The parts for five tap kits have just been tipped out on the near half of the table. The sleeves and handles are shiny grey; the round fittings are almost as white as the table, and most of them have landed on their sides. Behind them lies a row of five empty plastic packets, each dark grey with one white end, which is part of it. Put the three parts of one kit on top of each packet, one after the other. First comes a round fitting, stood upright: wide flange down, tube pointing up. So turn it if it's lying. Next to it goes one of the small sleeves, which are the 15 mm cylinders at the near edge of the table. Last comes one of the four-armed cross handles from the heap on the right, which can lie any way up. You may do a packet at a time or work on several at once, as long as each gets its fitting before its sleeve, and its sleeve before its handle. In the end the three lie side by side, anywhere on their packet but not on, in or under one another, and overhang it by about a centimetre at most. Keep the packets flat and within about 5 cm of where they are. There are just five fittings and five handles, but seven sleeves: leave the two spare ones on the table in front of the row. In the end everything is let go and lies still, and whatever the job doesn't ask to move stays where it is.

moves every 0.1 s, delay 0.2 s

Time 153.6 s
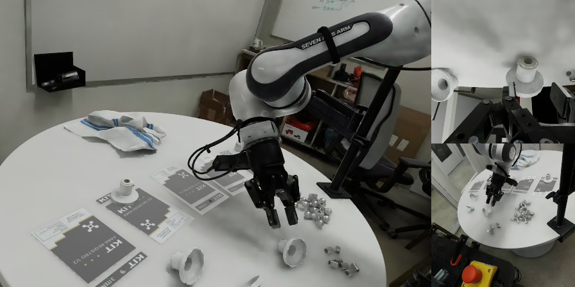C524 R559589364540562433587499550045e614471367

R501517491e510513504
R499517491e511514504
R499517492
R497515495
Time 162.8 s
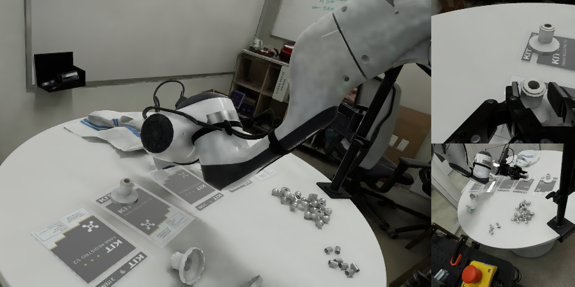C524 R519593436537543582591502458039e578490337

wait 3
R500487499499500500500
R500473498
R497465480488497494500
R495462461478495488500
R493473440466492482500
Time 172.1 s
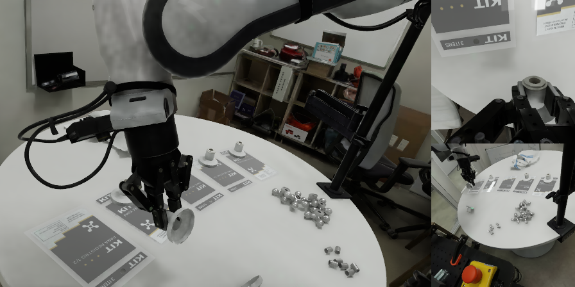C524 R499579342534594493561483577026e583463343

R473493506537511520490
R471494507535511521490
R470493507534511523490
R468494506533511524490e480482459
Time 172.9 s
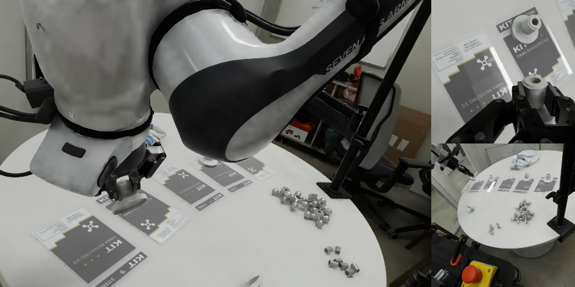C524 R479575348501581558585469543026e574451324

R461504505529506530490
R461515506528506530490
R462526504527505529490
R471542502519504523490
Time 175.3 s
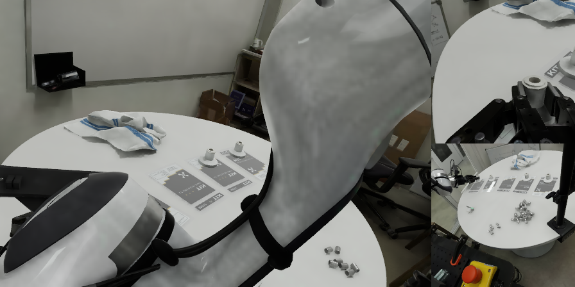C524 R460592351475537590596501527026e563486301

R502500499
R502500499
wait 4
R502500500500500499514
R501500500500500500512
R501500500500500500513
R500500500500500500507
hold
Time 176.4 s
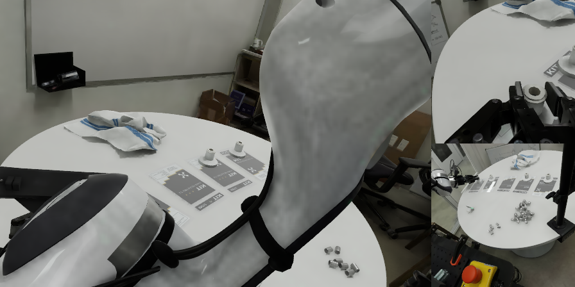C524 R460592351475537590596500527038e563486301

hold
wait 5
R500485500
R501472500
R510454496497499498500
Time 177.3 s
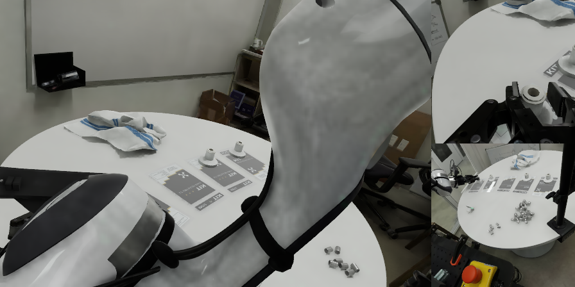C524 R460591351475537590596500526038e563484302

R521442493495497497500
R543449486491494493500
R562460481488492491500
R580478475484489489500
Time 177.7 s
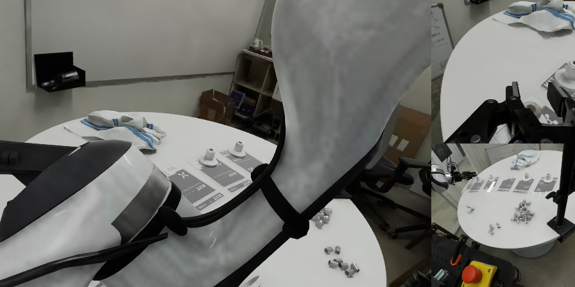C524 R461579349474538589596499528038e564471304

R597495470482487486500
R609507466482485485507e538411510
R613511464482484485507e541420506
R609505465483484487505
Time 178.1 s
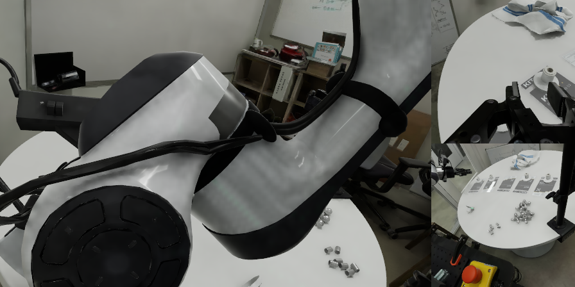C524 R477572344469552580592495538040e570446309

R599496470483485490500
R591491473483485492500
R587490475484484493500
R585494475484484494500
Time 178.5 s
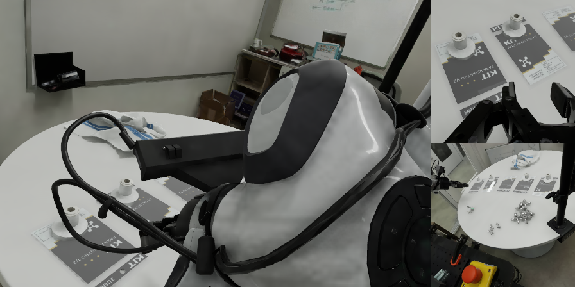C524 R507577333465568565583491555045e580430312

R583498475485484495500
R578507476485485495500
R574515478486485496500
R547524489489489497500
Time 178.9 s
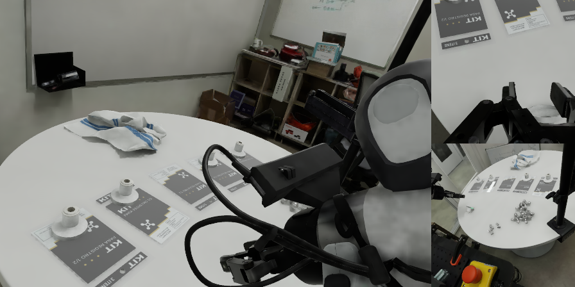C524 R533578325460579547571494571045e589420314

R521532500492494498500
R501525505495498499500
R492519505497500500500
R489513505
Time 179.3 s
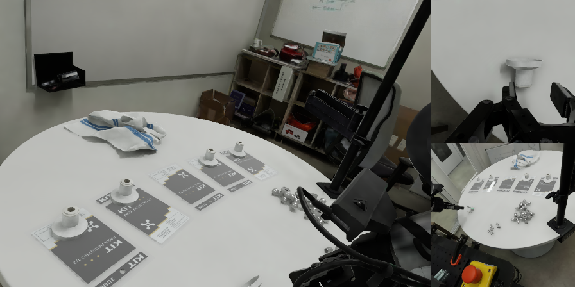C524 R547584322457583536563499578045e591420318

R489508506
R489506507
R489505507
R491505507
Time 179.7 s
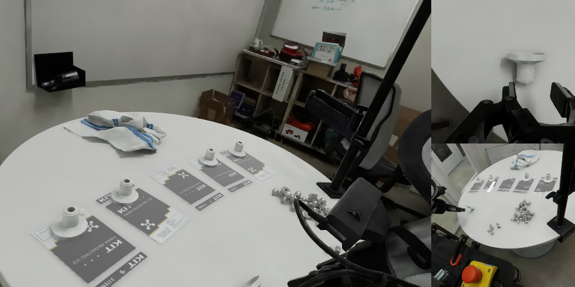C524 R547587322457584535563499578045e589422320

R495505504
R498504501
R500502498
R501500497
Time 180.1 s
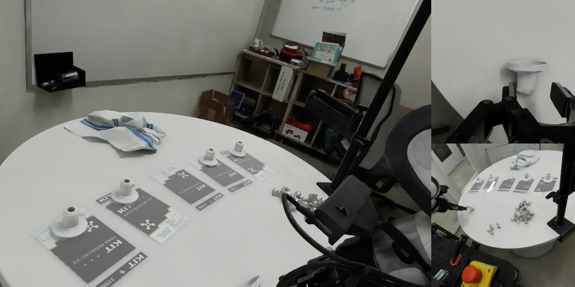C524 R544588324457583536564500577045e588423321

R501498497
R501498499
R500497500
R500497501
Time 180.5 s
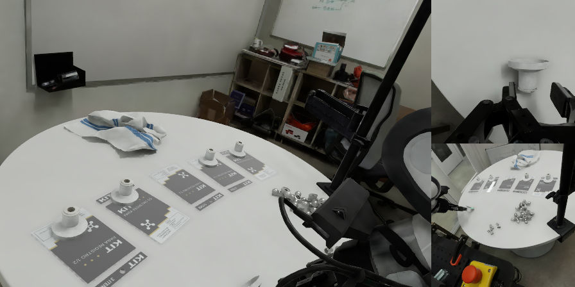C524 R544588323457583535563500577045e588424321

R500497501
R500497501
R500497501
R500497501
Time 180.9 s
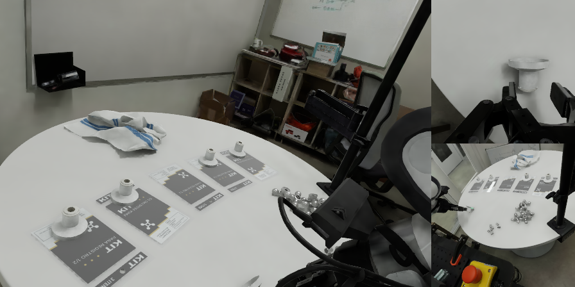C524 R544588323457584535563500577045e588424321

R496503505
R492509508
R492510508
R492516507
R494521504
R495523503
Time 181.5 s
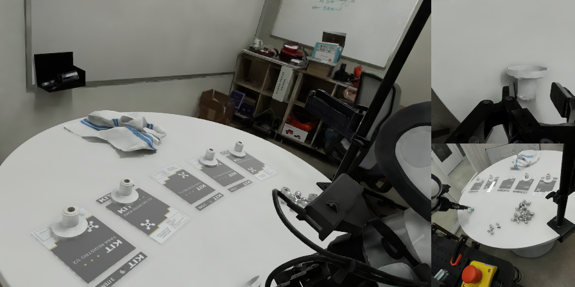C524 R542588326457583535564500577045e587425321

R497523502
R498522501e492521516
R499521501e494520516
R499519501
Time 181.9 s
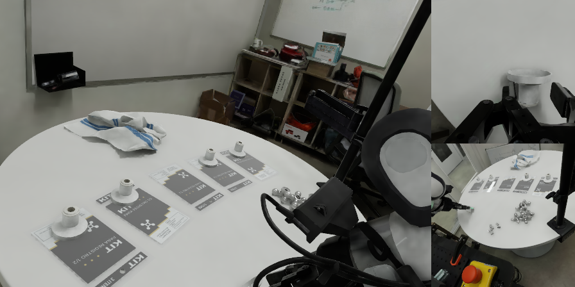C524 R541592327457583535563500577045e586427322

R499517500
R499515499
R499514499
R499512499
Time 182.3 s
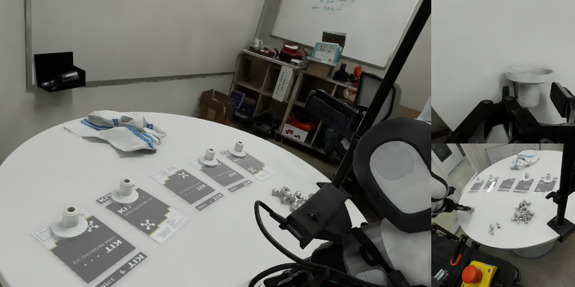C524 R541594327458584534564501577045e585430324

R499511500
R499510500
R498509500
R498508500
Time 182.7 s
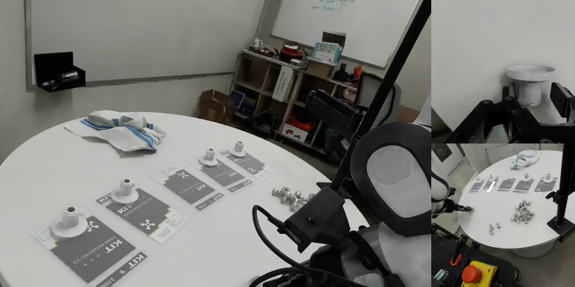C524 R541595327458584534564501577045e584431324

R499508500
R499508500
R500506500
R500504500
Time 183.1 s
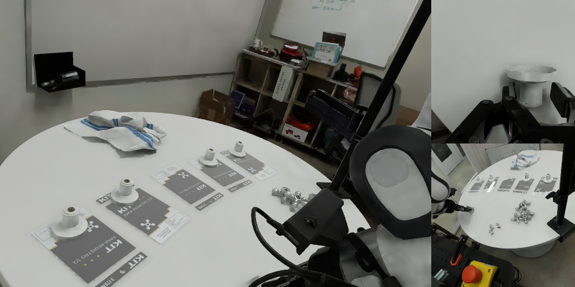C524 R541597327457584535564501577045e584432325

hold
hold
R499497500
R499497500
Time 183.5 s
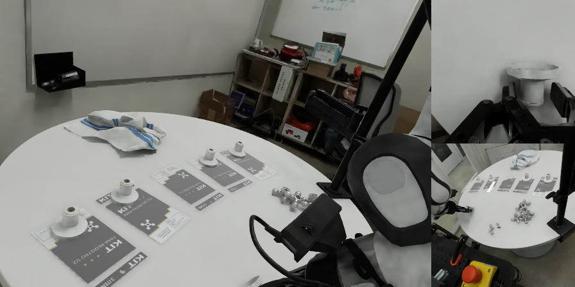C524 R541598327458584535563500577045e584434327

R500497500
R500498500
R500498500
R500498500
R500498500
R500498500
R500498500500500500460
R500498500500500500460
R501498500500500499460
R501498500500500499467
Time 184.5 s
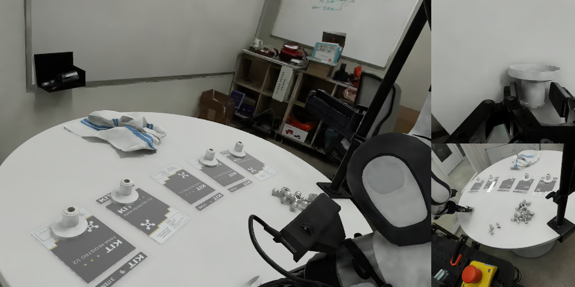C524 R540598327457583535563500577033e584433327

R501499499500500499474
R502499499499500499474
R502500499499500499474
R503500499
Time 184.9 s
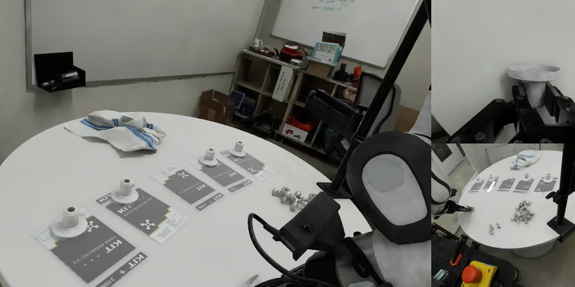C524 R540598327457583535563500578026e584433327

R502500500
R502500500
R502500501
R502486502
R501473502
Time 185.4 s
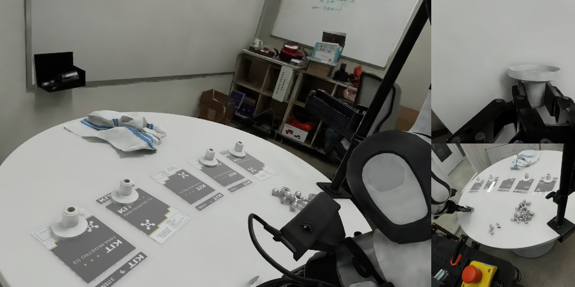C524 R540598326457584534563500578026e584432326

R496455511498511504490
R491441521496522508490
R486446532492535514490
R483455539489543519490
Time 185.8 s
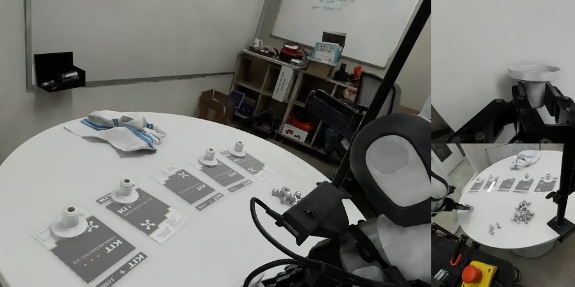C524 R539590329459584536568502573026e588427325

R483470542488547523490
R483483543487549524490
R480491543487550526490
R475495545488550528490
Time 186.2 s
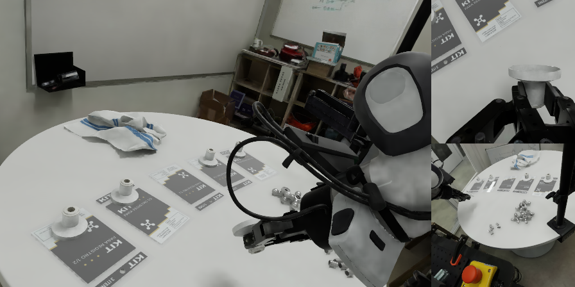C524 R534577341460581544590524537026e595419325

R473498545489549529490
R472502545489549530490
R472506545490548532490
R472509545490547533490
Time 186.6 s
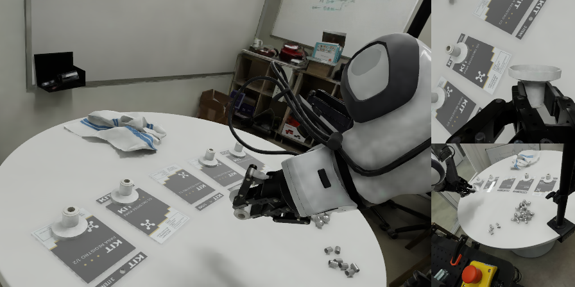C524 R528572354463576553586550489026e598420329

R473511545490546534490
R473511546490546535490
R473511546491545536490
R473511546491545537490
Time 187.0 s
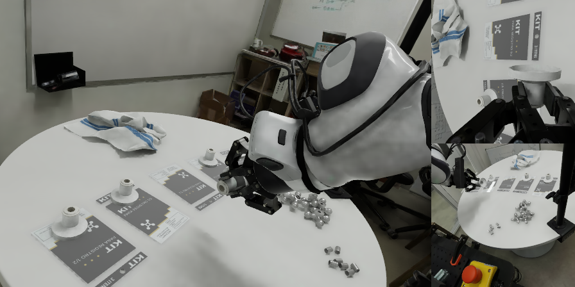C524 R521571366465570562553569451026e598425335

R473512546492543539490
R474513546492543540490
R474513547492541541490
R475514547493540541490
